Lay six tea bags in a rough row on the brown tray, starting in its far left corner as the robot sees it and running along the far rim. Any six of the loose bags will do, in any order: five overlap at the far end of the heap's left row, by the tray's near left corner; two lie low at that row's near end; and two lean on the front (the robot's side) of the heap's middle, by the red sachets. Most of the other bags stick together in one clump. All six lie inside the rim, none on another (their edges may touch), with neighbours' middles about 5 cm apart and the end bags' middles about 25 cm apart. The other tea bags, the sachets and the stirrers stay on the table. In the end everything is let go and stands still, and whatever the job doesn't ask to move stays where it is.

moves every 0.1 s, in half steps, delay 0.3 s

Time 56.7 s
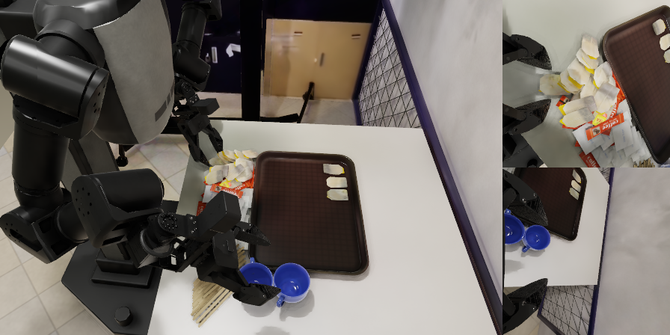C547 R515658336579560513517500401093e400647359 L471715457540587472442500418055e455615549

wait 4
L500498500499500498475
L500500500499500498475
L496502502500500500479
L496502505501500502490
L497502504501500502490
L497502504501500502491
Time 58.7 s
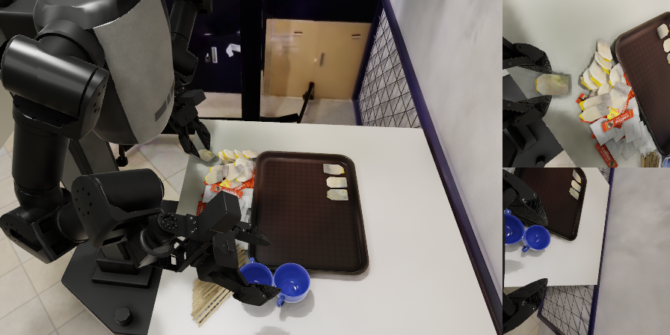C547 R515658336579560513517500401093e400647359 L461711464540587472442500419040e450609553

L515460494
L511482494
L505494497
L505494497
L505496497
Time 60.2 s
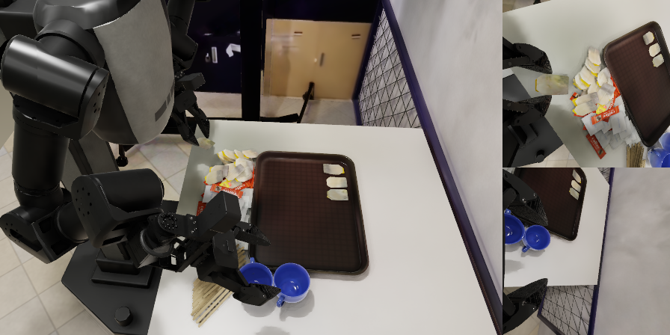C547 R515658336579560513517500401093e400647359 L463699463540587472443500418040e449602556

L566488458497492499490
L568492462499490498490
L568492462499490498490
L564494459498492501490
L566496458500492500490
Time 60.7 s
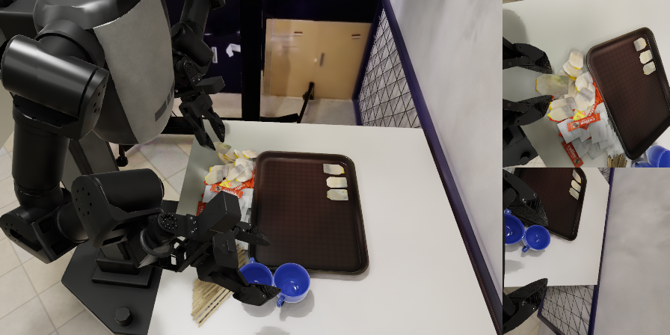C547 R515658336579560513517500401093e400647359 L477697456541588476450500414040e457609551

L569496459499492498490
L564498459499492498490e529536460
L564500462500490500490e525536457
L562502458499490503490
L562502458500490500490
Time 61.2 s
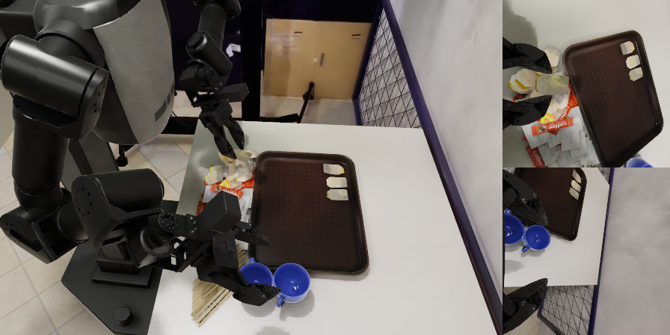C547 R515658336579560513517500401093e400647359 L493696447543588479457499410040e467617542

L564500459500490500490
L562502458499490503490
L564502459500490500490
L562504458500492500490
L559506458501492502490
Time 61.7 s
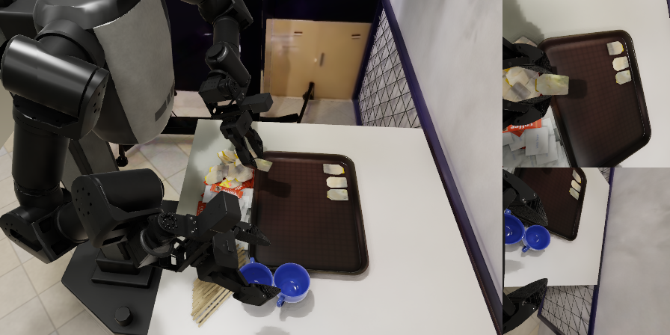C547 R515658336579560513517500401093e400647359 L507696438543589483465499406040e474623532

L563504460500490500490
L563504460500490500490
L561506461501490502490
L561506461501490502490
L560506459499490503490
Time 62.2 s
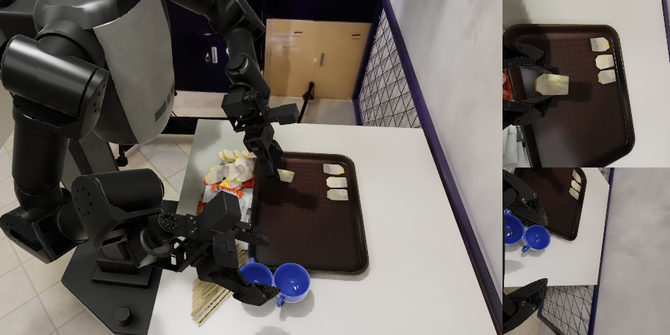C547 R515658336579560513517500401093e400647359 L523698428544589487473499404040e482627519

L559508462499492503490
L562510463500492500490
L561514466500490500490
L560516464501490502490
L560520468501490502490
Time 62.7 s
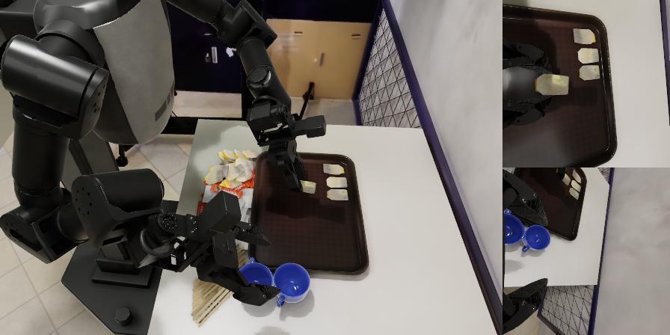C547 R515658336579560513517500401093e400647359 L538700420543590491481499402040e489627506

L556520473501492502490
L535516484
L528516490500496500490
L525522491
L524522494501498502490
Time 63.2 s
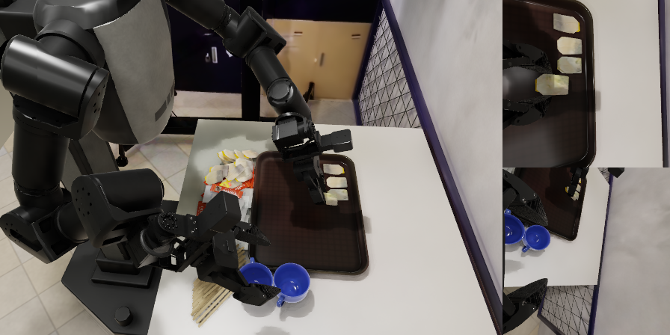C547 R515658336579560513517500401093e400647359 L552704413543590495489500401040e493626492

L518520495
L511512494
L505512497500498500490
L505512497
L505514497
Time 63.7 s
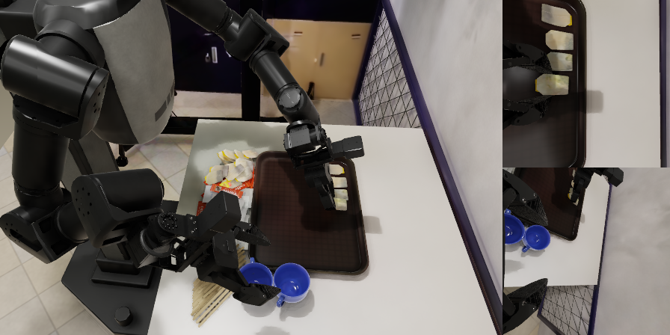C547 R515658336579560513517500401093e400647359 L558708411543590496492500400040e494624486

L506516499
L506514499
L506512499
L501508497
L498504496
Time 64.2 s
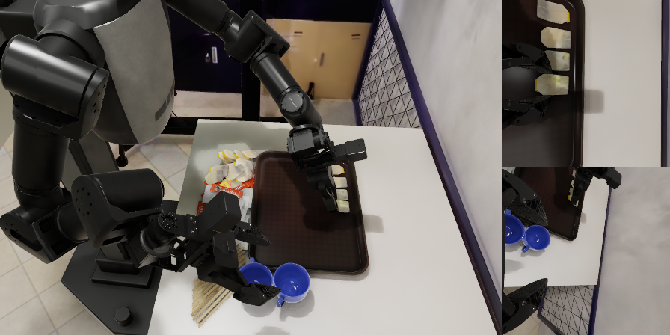C547 R515658336579560513517500401093e400647359 L561711412543590496493499400040e495624484

L495502496
L496502497
L496502497
L496502497
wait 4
R500512525504506500500 L499500498500498500514
R499522550510510502500 L500500500500498500508
R497528572513510502500 L490478503501500502506
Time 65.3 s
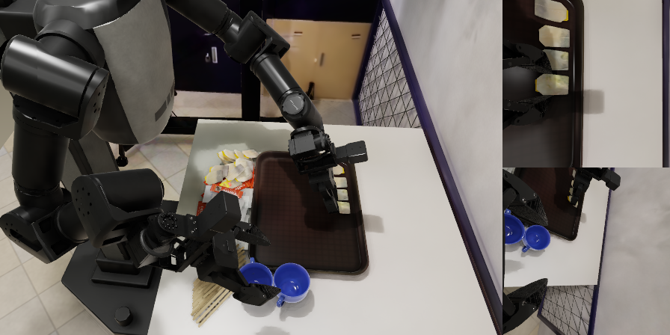C547 R515658336579560513517500401093e400647360 L562712411543590496493500400040e495624483

R499526571513512502500 L483456507
R497528572514512504500e476492535 L484444522
R496528570511510503500 L487444541
R490528566510508506500 L491456559
R485528567511506508500 L491464564
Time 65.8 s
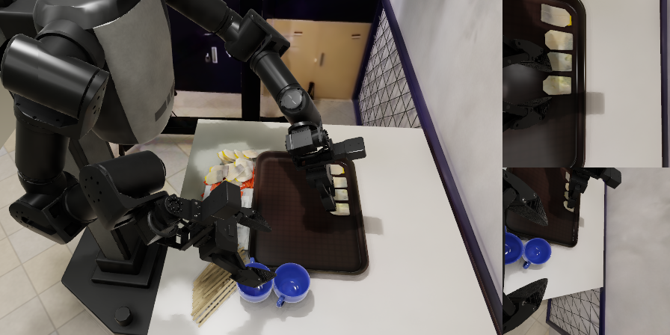C547 R515664348579561510506508401093e398648371 L559707412542591497492500400047e495624486

R485526567509506509500 L492472570
R483526566507504510500 L495474573
R480526565507502510500 L496480574
R480524565507502512500 L499480575
R476526565507500514500 L497482576
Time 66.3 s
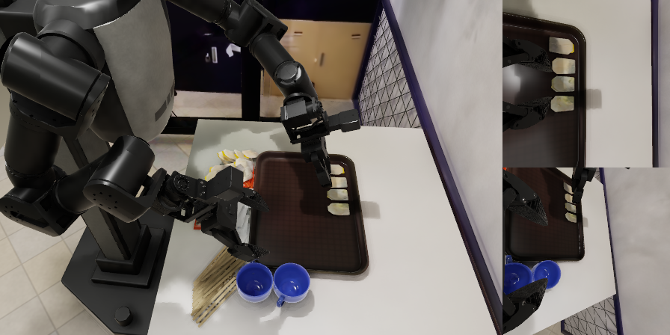C547 R513671364576564509498516401093e392645373 L556697426542591497492500400047e494622503

R479524563507498512500 L499482575
R475524560506498515500 L499484575
R473526564507496517500 L499484575
R474522559504496516500 L500484577
R473524560504496516500 L500484577
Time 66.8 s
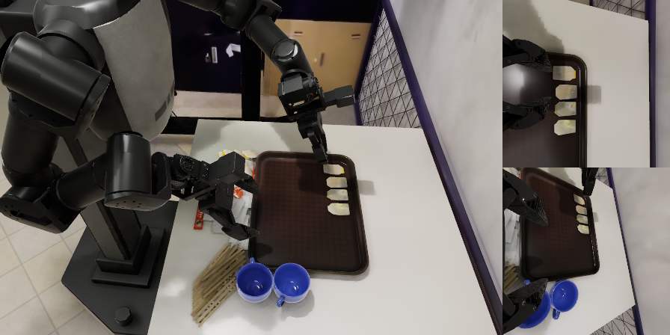C547 R507677380568572512495521402093e391645374 L555693444542591497492500400047e490618519

R471522561505494518500 L500484577
R468522560505492518500 L499482575
R470522559505492518500e522508491 L500482572
R466522561503492519500e520508491 L500484572
R465524562504490520500 L501490545
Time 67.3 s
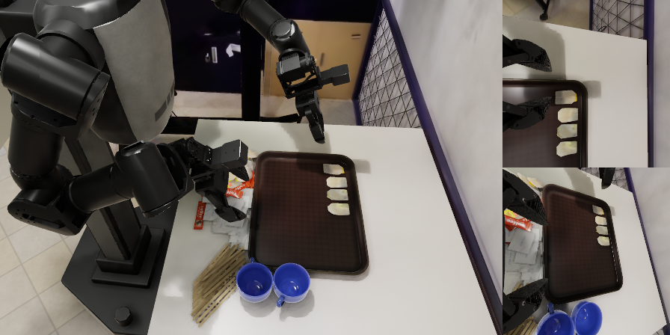C547 R500682395556581517495524403093e395647374 L554689461542591496492500400047e484612532

R465522562504488520500 L500496518e489502508
R466520561504488520500e526508477 Le494508501
R465518562504488520500e526508459
R458520558502486521500 L503496501
R459520560502486521500
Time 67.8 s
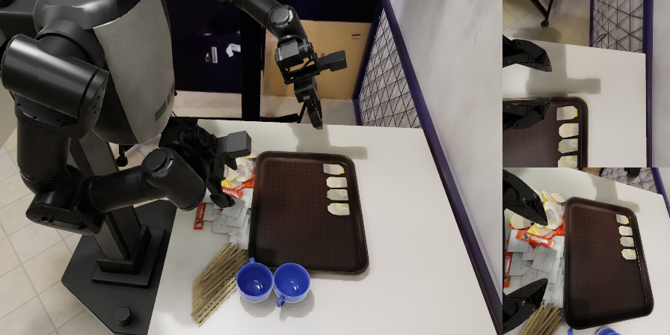C547 R491688409540589523498527404093e401649373 L554687472542591497492500400047e479608539

R474516532498488510500
R476512528499488507500
R476510531502492512500e546496451
R477512533500492513500e556494448
R486510516497492506500
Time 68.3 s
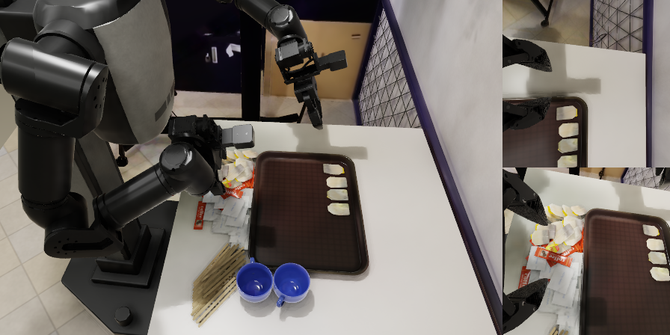C547 R483692422523593528502529404093e410649356 L554687472542591497493500400047e479609539

R487506518500494504500
R488506515501496506500e527494479
R489506517501498506500e535492472
R491506509498496505500
R489504510500496504500
